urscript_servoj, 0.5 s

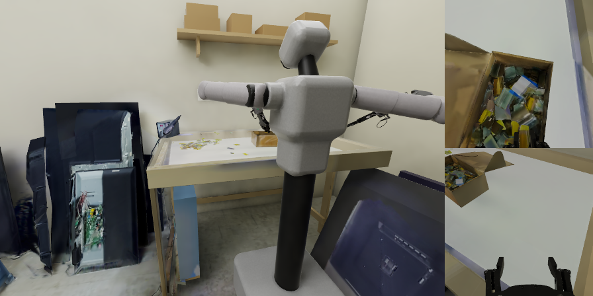R joints -75 47 84 -97 47 18 72, 257 -531 146, 71 39 -58, 48 -88 0, 70. L joints -95 29 95 -94 -64 53 -37, 420 -52 100, 3 -48 -88, -100 -8 1, 18. Camera -667 509 314, 94 -22 -27, -23 -97 0
servoj([-1.3130, 0.8215, 1.4609, -1.6845, 0.8190, 0.3166, 1.2522]) # right
rq_move(0) # right
servoj([-1.6657, 0.5123, 1.6585, -1.6427, -1.1221, 0.9172, -0.6448]) # left
rq_move(190) # left

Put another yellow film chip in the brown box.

servoj([-1.6368, 0.3309, 1.6948, -1.5113, -1.1799, 0.8881, -0.5451]) # left
rq_move(255) # left
